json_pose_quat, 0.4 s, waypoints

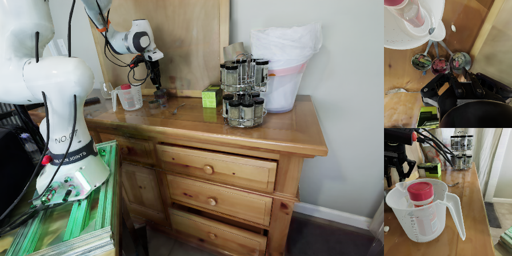R 360 503 84, 13 17 -98, 38 90 21, 34. Camera 217 -590 350, 25 85 -46, 94 -32 -10
{"arm": {"position": [0.360, 0.503, 0.084], "rotation": [0.046, 0.197, 0.974, 0.099], "gripper": 0.034}}

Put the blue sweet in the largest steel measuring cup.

{"arm": {"position": [0.353, 0.382, 0.063], "rotation": [-0.032, 0.369, 0.929, 0.011], "gripper": 0.033}}
